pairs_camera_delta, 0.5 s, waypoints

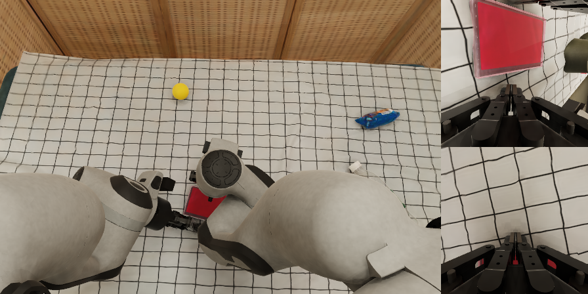R -22 101 870, -7 19 98, 97 26 2, 1. L -70 208 825, 65 43 63, 72 -8 -69, 1. Camera 870, 0 -37 -93

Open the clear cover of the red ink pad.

R: position x=-7 y=+21 z=-10 rotation rx=+0.7 ry=-0.3 rz=+0.3 grip=-1 | L: rotation rx=-0.1 ry=+0.1 rz=+0.0 grip=-1
